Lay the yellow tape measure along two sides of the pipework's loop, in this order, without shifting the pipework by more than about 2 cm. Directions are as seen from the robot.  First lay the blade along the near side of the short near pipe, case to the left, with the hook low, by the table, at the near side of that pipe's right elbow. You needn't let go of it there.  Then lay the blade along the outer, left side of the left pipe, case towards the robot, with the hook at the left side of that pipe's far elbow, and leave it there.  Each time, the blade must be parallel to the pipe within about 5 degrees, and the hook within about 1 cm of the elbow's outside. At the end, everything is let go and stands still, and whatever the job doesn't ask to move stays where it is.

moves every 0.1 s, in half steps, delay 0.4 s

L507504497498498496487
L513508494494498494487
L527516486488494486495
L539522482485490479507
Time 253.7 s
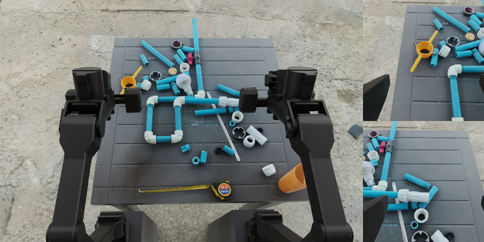C563 R565650350499566575600499501087 L454652350496565576600502503085

L554532472481486470500
L562536470478482466500
L568542464476478462500
L571542463477476461500
L579546459476472458500
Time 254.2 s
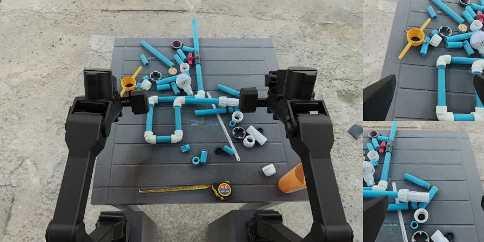C563 R565650350499566575600499501086 L463657345502573568599488510072

L585548455475470457500
L595552447467466462500
L601554441461464465500
L602554435459458471500
L603552434459456475500
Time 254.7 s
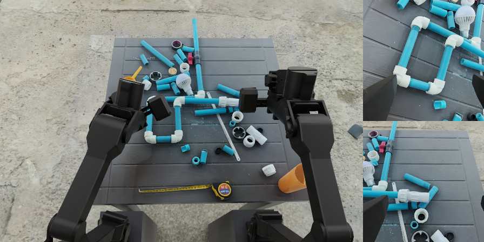C563 R565650350499566575600499501086 L482668335515584553585462537072

L603550429458456484500
L600550431458454489500
L599550429463452496500
L597550428465450500500
L596554425468448506500
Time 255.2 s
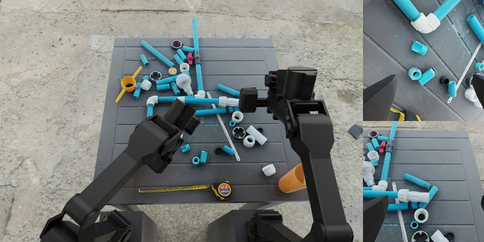C563 R565650350499566575600499501086 L508681318520594528555465576072

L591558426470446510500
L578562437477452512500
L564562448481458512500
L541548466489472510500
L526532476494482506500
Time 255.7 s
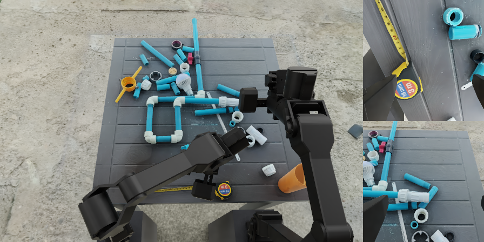C563 R565650350499566575600499501086 L532695299509599506517492598072

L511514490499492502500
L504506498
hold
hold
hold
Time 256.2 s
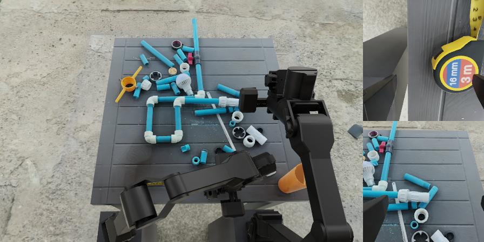C563 R565650350499566575600499501086 L541706290501600499494501600072

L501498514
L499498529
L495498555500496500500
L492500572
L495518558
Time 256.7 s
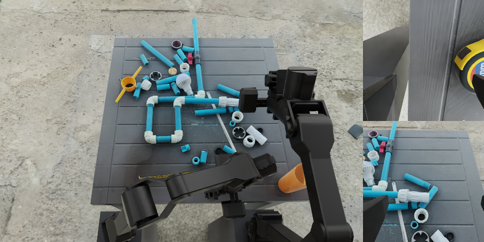C563 R565650350499566575600499501086 L541706291501600499494501600072

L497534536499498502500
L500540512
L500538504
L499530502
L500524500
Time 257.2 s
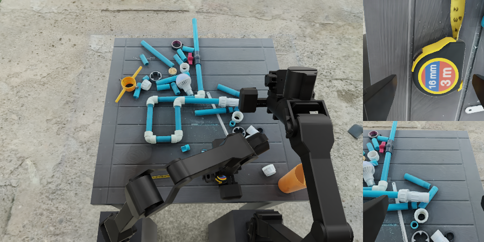C563 R565650350499566575600499501086 L540709304501600499492501600072

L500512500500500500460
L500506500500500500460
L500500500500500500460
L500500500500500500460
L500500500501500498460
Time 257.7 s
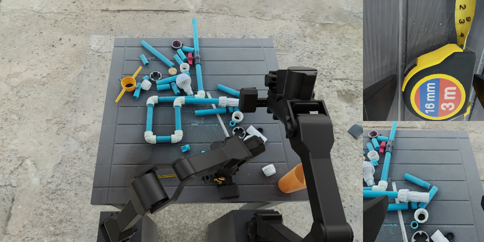C563 R565650350499566575600499501086 L540716305500600498491502600058

L500500500500500500460
L500492500
L500482500
L500468500
L500458500
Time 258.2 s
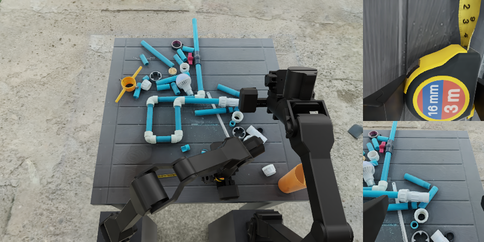C563 R565650350499566575600499501086 L540716304501600498491502600051

L502462501
L502472501
L500486500
L502494501
hold
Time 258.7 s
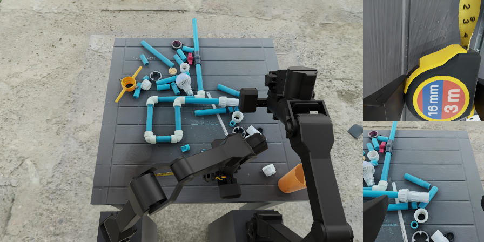C563 R565650350499566575600499501086 L540709304500600498491502600051

hold
L497484501501502498490
L495466501501506498490
L473456507500524500490
L452454513500540500490
L431470517500556500490
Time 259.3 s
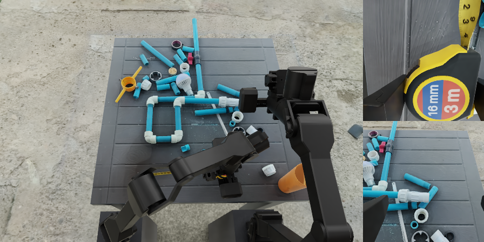C563 R565650350499566575600499501086 L540707305501600498491502600051

L423486519500566500490
L416498519500570500490
L417498522498572499490
L417498522498572499490
L418498521500570500490
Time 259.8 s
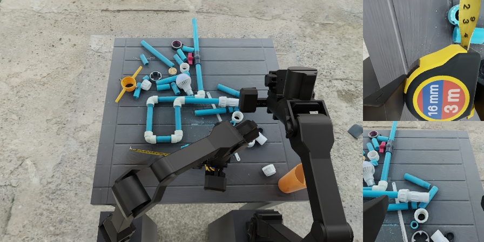C563 R565650350499566575600499501086 L528698308500600497528503596051

L416500519500570500490
L416500519500570500490
L415498521500570500490
L417500522500570500490
L418500521500572500490
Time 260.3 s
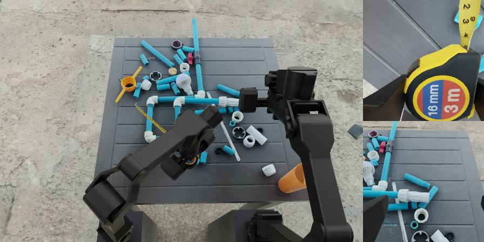C563 R565650350499566575600499501086 L507698313500600495579503562051

L416500519500572500490
L416500519500572500490
L415500521499570502490
L415500521502570501490
L415500521502570501490
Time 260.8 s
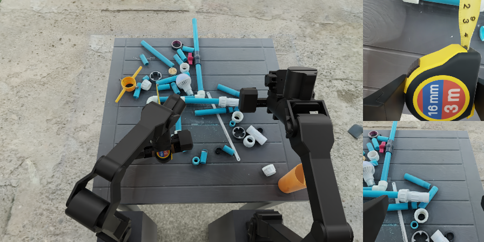C563 R565650350499566575600499501086 L485697318499600495600502504051

L416498519500570500490
L417498522500572500490
L417500522502572501490
L417500522502572501490
L415500521502570501490
